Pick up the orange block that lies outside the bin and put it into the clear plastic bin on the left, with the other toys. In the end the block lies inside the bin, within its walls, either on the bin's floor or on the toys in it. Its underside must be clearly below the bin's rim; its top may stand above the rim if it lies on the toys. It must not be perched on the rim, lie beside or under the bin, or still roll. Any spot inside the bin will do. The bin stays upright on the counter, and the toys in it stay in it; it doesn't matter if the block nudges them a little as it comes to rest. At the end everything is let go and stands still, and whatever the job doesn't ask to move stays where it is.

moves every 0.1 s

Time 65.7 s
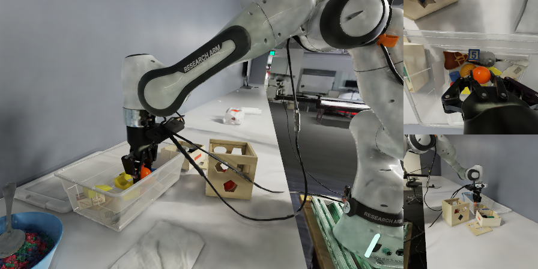C517 R461583389502600502466503406050e570469376

R501501496497500503490
R502501496498500502490
R503499497
R504498498
R503496500
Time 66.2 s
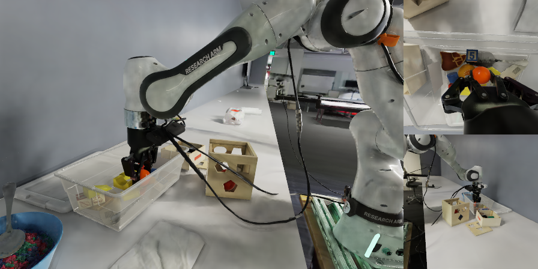C517 R461583387500600501466501406050e570469376

R502497500
R501498501
hold
hold
hold
hold
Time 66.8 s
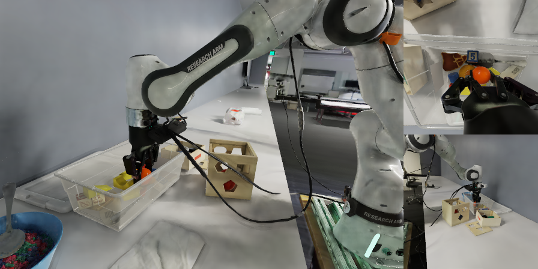C517 R461583388500600500466500406050e571468376

R499501500500500500538
R499500500500500500538
R499499500500500500538
R499498500500500500529
R499487500500500500520
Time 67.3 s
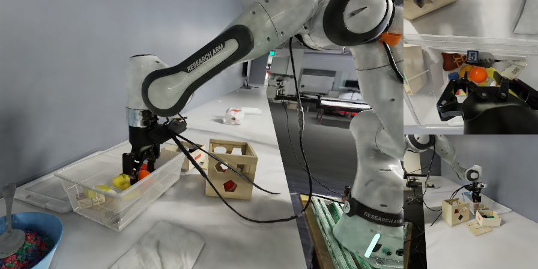C517 R461582388500600500466500406082e571467376

R499476500500500500511
R499455500
R501439500
R502428500
R502424501
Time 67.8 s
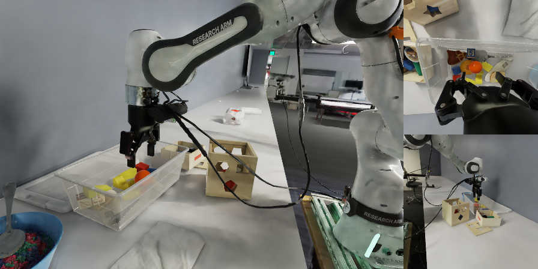C517 R461566387498600499466498406088e576463376

R502434502
R502445503
R501467504
R501484505502500497500
R500496505502500497500
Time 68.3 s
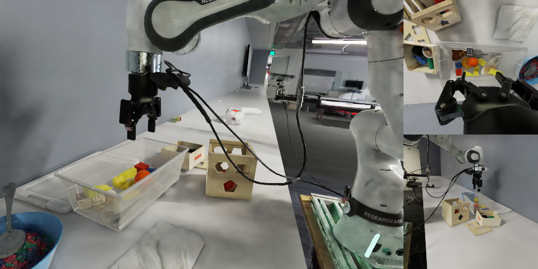C517 R461549386498600498466497406088e581460376

R500500505502500497500
R499500505502500498500
R499500505502500498500
R498500505
R497500504
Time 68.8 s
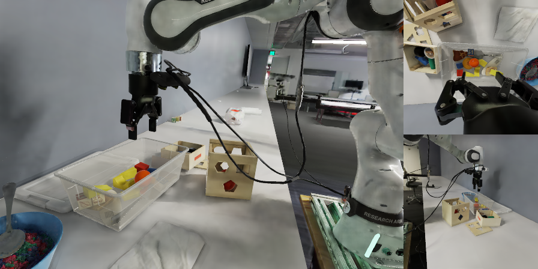C517 R462549387499600499467499406088e581460376

R497501502
R498501501
hold
hold
hold
